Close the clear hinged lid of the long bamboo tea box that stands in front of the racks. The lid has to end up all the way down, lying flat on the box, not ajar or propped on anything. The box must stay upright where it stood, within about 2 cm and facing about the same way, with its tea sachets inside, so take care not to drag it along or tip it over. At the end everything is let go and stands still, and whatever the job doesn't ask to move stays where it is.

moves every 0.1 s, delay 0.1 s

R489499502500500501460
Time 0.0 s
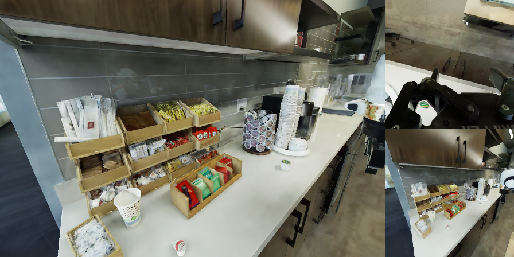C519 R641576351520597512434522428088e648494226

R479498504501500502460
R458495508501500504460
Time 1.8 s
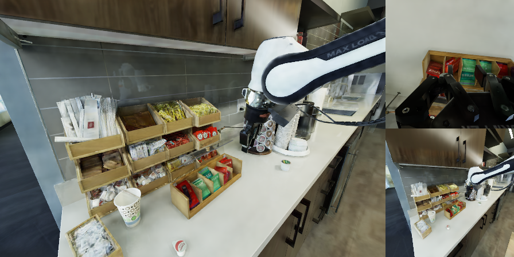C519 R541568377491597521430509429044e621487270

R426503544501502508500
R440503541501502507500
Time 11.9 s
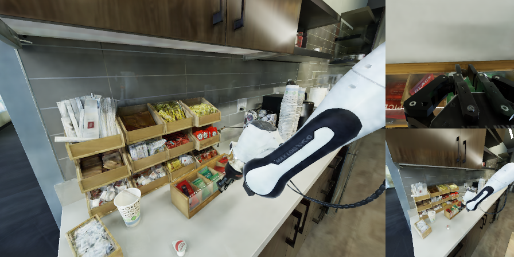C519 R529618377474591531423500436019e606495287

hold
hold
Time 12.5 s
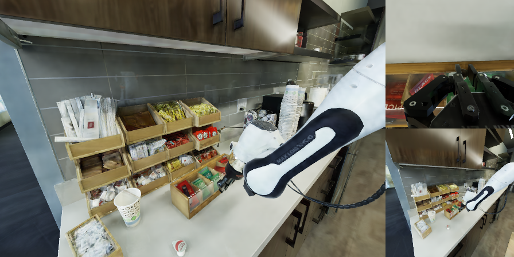C519 R529618377474591531423500436024e606495287

R502493497500500500540
R504487495500500500540
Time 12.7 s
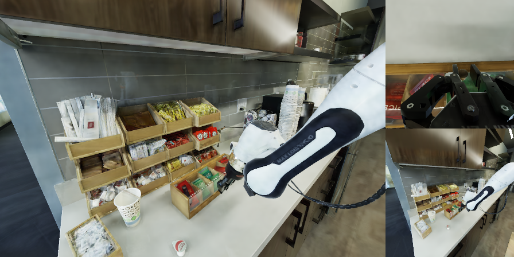C519 R529618377474592531423500436038e607494286

R511474487500500500540
R517463480500500500540
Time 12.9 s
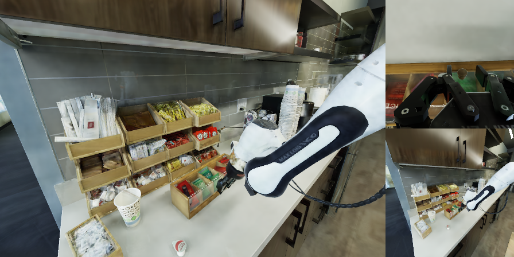C519 R530616376474592531423500436057e609493284

R522454474501500501531
R525448470501501501521
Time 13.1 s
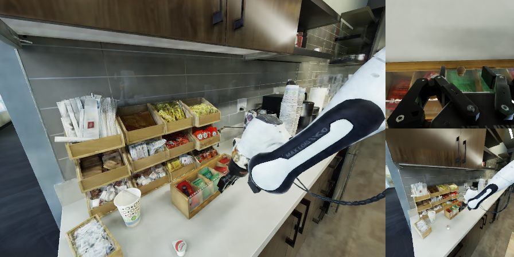C519 R533610373475592531424500436076e612490279

R523453471500501501512
R520459474
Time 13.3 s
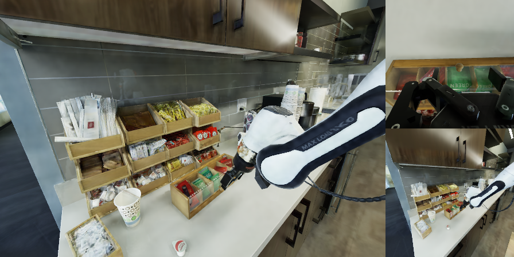C519 R537602369475592531423501436088e618488273

R512474483
R505486491
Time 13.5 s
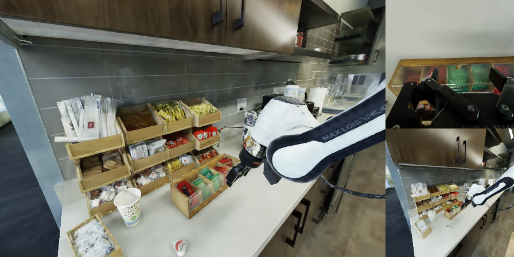C519 R540596365475592531423501436088e623486266

R499495497
R496500500
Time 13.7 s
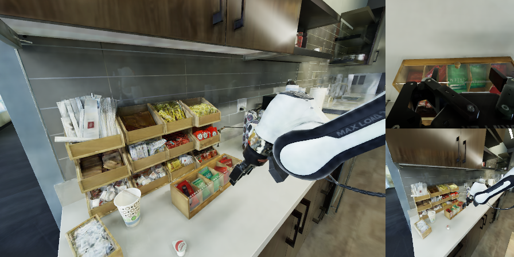C519 R541596364475592531423501436088e624486265

R494501502
R494500503
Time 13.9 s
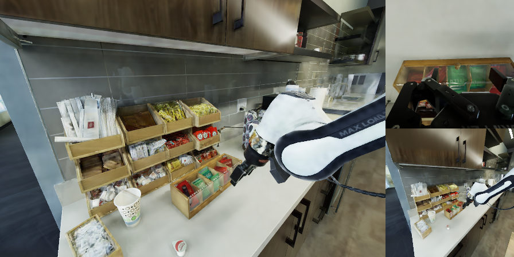C519 R541596364475592531423500436088e625486264

R494499504
R494499504
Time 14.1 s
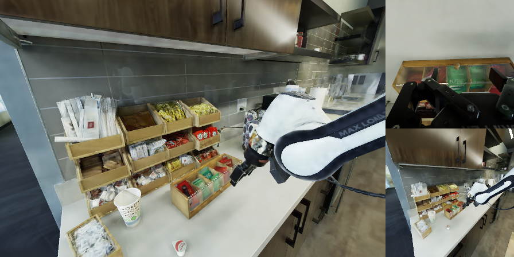C519 R541596363475592530423500436088e624486264

R495499505
R495499505
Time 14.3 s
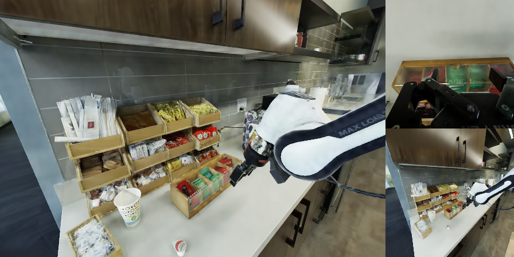C519 R541596363475592530423500436088e624486264

R496500505
R497501504
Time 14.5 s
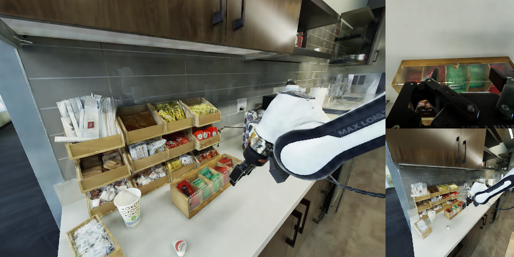C519 R540595364474592531423500436088e624486265

R498502503
R499502502
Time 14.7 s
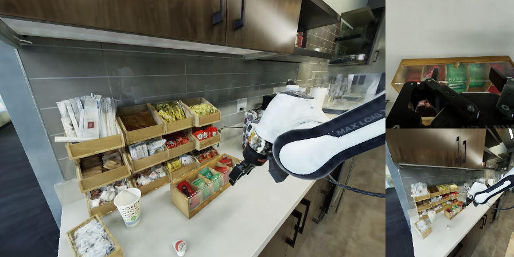C519 R540596364474592531423500436088e624486265

R499501502
hold
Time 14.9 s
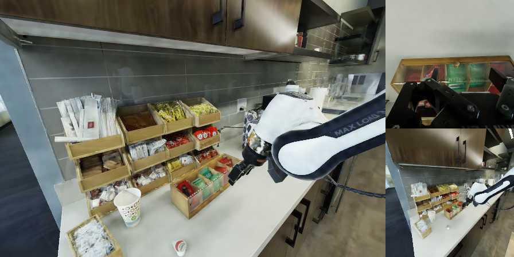C519 R540596364474592531423500436088e624486265

hold
hold
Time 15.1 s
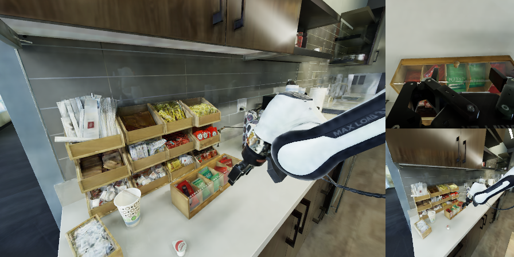C519 R539596365474592531423500436088e623486266

hold
hold
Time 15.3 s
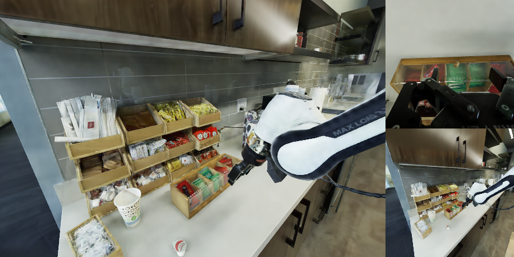C519 R539596365474592531423500436088e623486266

hold
hold
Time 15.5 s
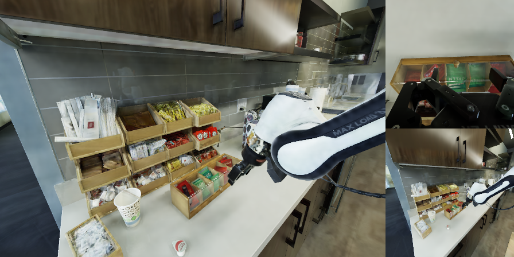C519 R539596365474592531423500436088e623486266

hold
hold
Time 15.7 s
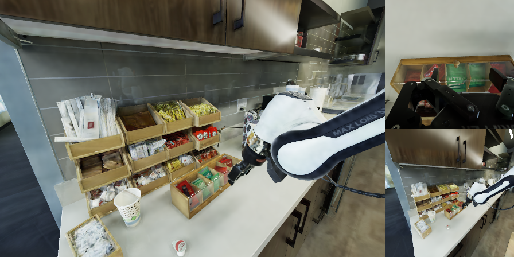C519 R539596365474592531423500436088e623486266

hold
hold
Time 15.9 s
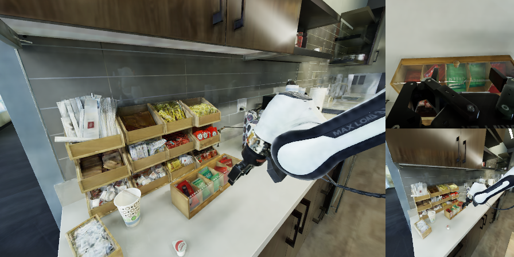C519 R540596365474592531423500436088e623486266

hold
hold
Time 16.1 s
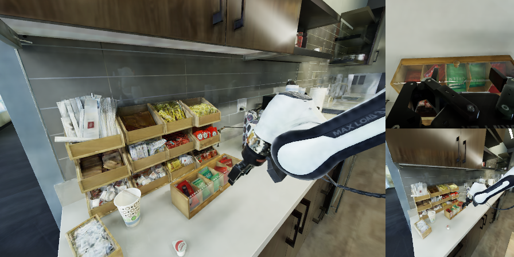C519 R540596365474592531423500436088e623486266

hold
hold
